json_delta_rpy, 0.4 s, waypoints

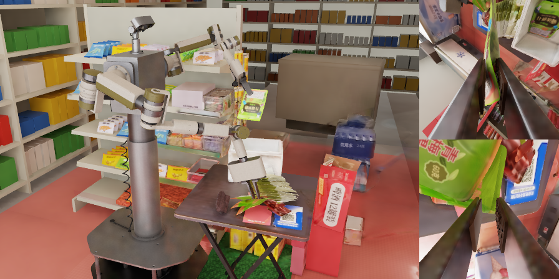R 668 -212 109, 35 0 -94, 94 0 35, 15. L 529 175 464, 61 -40 -69, -19 77 -61, 10. Camera 990 -1678 909, -32 88 -34, 94 34 0

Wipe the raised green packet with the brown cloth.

{"right": {"position": {"x": 1.1, "y": 0.0, "z": -4.6}, "grip": 0.17}, "left": {"position": {"x": 0.1, "y": 0.1, "z": 0.0}, "grip": 0.06}}
